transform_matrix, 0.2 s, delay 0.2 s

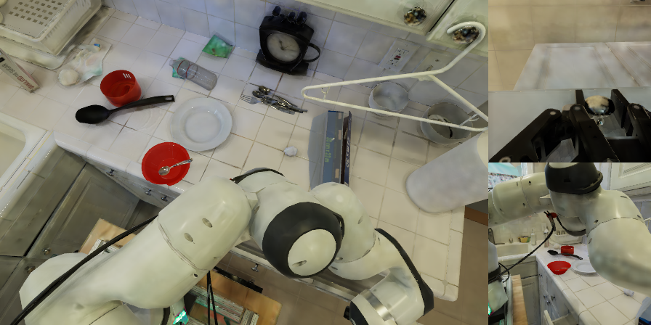R 194 -547 -140, 15 1 -99, -2 100 1, 32. Camera 166 -173 811, 35 15 -93, 40 -92 0
matrix: -0.988 -0.020 0.154 0.194 -0.018 1.000 0.011 -0.547 -0.154 0.008 -0.988 -0.140; gripper: 0.032

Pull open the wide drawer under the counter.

matrix: -0.997 -0.024 0.068 0.147 -0.023 1.000 0.006 -0.551 -0.069 0.005 -0.998 -0.140; gripper: 0.000
